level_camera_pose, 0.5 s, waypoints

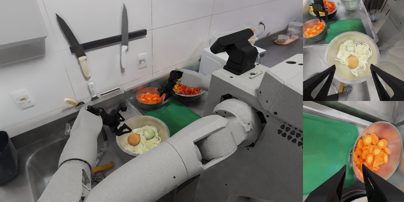R 72 820 1075, -40 92 -2, -65 -27 71, 42. L -141 689 676, 65 68 34, 47 0 -88, 90. Camera 1140, -1 62 79, 100 1 0
R518705519460592498435473571042 L465672419565568534547500412090

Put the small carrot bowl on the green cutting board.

R514715517461592497434474570000
